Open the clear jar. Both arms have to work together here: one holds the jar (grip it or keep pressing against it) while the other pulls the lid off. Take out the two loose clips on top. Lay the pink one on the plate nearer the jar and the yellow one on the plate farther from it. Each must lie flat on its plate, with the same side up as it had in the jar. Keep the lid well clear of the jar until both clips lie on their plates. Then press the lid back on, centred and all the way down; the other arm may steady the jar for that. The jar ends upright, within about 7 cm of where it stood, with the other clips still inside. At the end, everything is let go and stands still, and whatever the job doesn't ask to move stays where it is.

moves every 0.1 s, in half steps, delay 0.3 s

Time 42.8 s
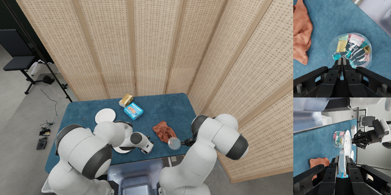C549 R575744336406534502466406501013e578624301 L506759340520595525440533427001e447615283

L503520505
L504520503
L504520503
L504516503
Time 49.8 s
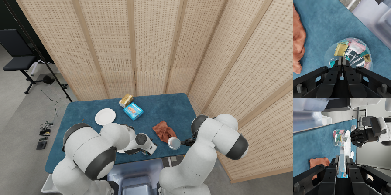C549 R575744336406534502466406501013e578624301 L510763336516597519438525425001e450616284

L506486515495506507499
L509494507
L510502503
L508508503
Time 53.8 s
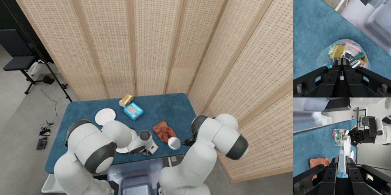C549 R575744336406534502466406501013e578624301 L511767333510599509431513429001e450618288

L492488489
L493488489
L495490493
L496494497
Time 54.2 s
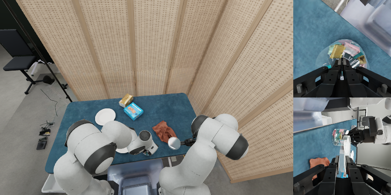C549 R575744336406534502466406501013e578624301 L510767333510599509431514429001e449617287

hold
hold
L500504502
L502504500
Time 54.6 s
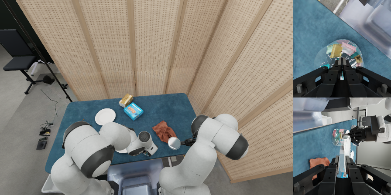C549 R575744336406534502466406501013e578624301 L510765331510599511431514429001e448616285

L502504500
L502504500
L502504500
L502504500
L502504500
L502504500
L499502504
L499498508
L499490508
L499482508
L499476508
L497470508
L499470508502508500499
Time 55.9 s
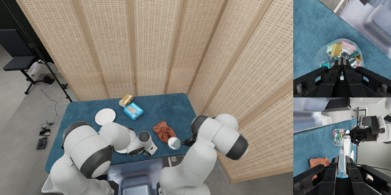C549 R575744336406534502466406501013e578624301 L509765332510599510432514428001e448616285

L499474506502512500499
L501482504504520499499
L502488500505526497499
L504494499507532493499
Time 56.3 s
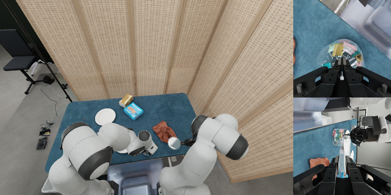C549 R575744336406534502466406501013e578624301 L510763332511599510431515429001e447615284

L508496497507534491499
L507502497507532491499
L505506497505528491499
L504506499503518492529
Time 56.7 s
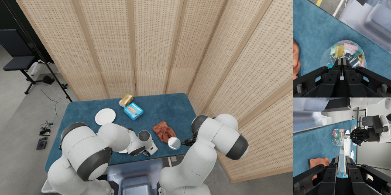C549 R575744336406534502466406501013e578624301 L512762332513599511424517438001e447615283

L502506500501512494529
L502506502501506496528
L502506502501504496514
L502506502
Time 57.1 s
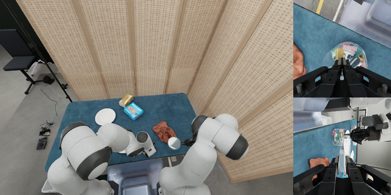C549 R575744336406534502466406501013e578624301 L512762331517598512417521448009e446615284

L502506502
L500506502
L498504502
hold
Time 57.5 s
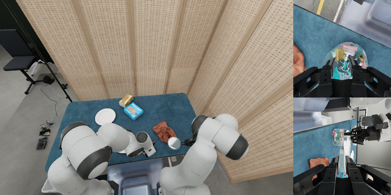C549 R575744336406534502466406501013e578624301 L513762331518598512417522449030e446615284

hold
hold
hold
hold
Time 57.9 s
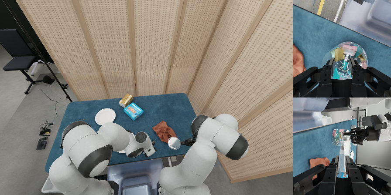C549 R575744336406534502466406501013e578624301 L512763331519597512417522449030e447616285

hold
hold
hold
L501500504500500502500
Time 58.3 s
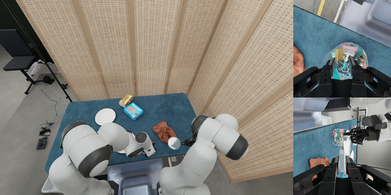C549 R575744336406534502466406501013e578624301 L513763331519597512417523450030e447616286

L503502505497500504500
L507504505
L509504507
L509506507
L511508508
L511510508
L509512507
L509512507
L509512507
L509512507
L511512508
L511514508
L511514506
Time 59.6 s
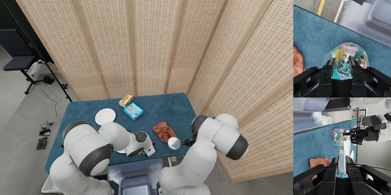C549 R575744336406534502466406501013e578624301 L513764331519598511417522449030e447616286

L511514506
L509512505
L509512505
L509512505
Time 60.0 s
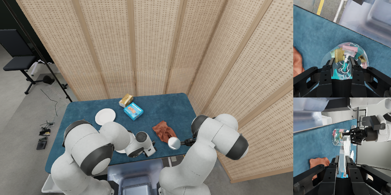C549 R575744336406534502466406501013e578624301 L513765331519598511417522449030e448617287

L509510505
L509510505
L509510505
L509510505
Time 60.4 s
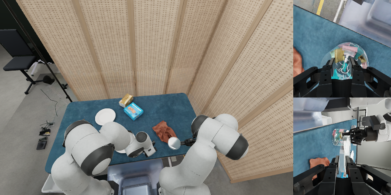C549 R575744336406534502466406501013e578624301 L513765331519598511417521449030e448617287

L510512503
L506512501
L504512499
L501512496
